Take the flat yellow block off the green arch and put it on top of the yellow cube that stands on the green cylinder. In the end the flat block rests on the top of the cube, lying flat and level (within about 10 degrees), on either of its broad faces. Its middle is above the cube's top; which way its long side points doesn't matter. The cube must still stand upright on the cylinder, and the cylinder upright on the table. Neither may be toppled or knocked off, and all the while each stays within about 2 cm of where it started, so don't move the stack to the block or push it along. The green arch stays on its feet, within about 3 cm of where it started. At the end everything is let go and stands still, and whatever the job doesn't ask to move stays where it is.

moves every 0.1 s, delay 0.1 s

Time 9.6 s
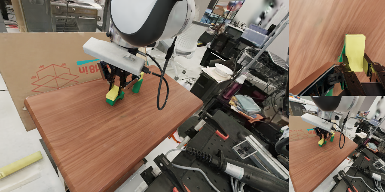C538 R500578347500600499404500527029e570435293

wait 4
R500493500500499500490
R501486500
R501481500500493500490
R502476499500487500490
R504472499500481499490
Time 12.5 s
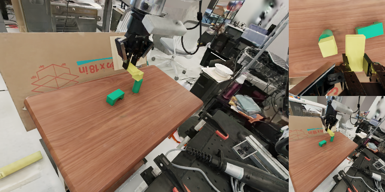C538 R507559360497600499426497433029e584427297

R510492497500497497490
R510492496500498497490
R509492496500498497490
R510492496500498497490
R509492497
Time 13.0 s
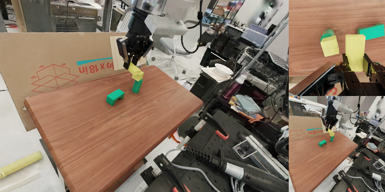C538 R508558360498600499428498431029e584427297

R507494497
R505497497
R503500497
R501501498
hold
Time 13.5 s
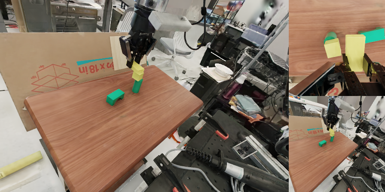C538 R510556359500600499429499430029e585425296

hold
R498501501
R498501502
R498501502
R498501502
R498501502
R498501502
R498501502
R498501502
R498501502
R498501501
R498501501
R498501501
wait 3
R505501508
R510502514
R514503520
R515504522
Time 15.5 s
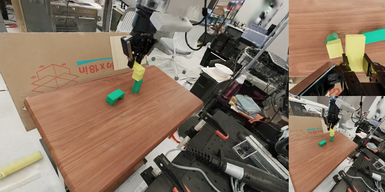C538 R511557361500600499428499430029e586425296

R512504519
R507507514
R504509509
R502511507
R501509505
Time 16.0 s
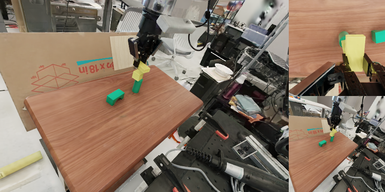C538 R515558366500600499428499431029e587426299

R500509505
R500509504
R500508504
R500508504
R500507504
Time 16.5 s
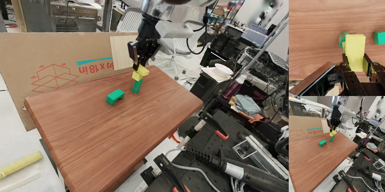C538 R516561366499600499428499431029e587428300

R500505504
R500503504
R500502504
R500501504
R500501504
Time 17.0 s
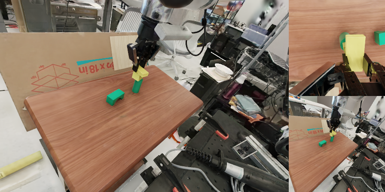C538 R516563367499600499428499431029e586428301

R500501502
hold
hold
R500500499500500499520
R500500499500501499520
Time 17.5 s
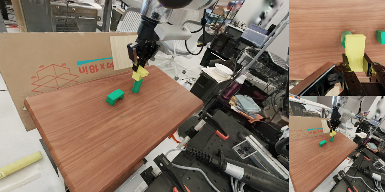C538 R516563367499600499429499430029e586429301

R501500499500501499520
R501500499500501499512
hold
hold
hold
